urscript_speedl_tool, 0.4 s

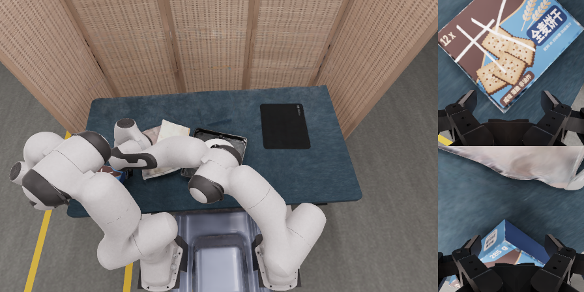R -486 1153 490, -30 93 -23, 54 -4 -84, 85. L -664 1149 398, 25 96 13, 55 -3 -84, 85. Camera 1209, -2 88 47, 100 2 0

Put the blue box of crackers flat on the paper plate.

speedl(in_tool([0.005, -0.001, 0.028, 0.01, -0.01, -0.01]), a=5) # right
rq_move(0) # right
speedl(in_tool([0.000, -0.001, 0.030, 0.00, 0.00, 0.00]), a=5) # left
rq_move(0) # left
